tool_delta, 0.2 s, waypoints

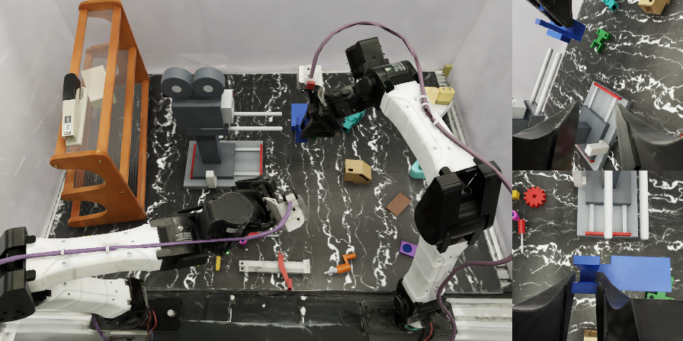R 82 687 526, -84 54 6, 4 -4 100, 20. L 1 690 383, 62 29 73, 38 71 -60, 34. Camera 921, -3 85 52, 100 4 0

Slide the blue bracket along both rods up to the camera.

R506490503505504501480 L500500500500500500501
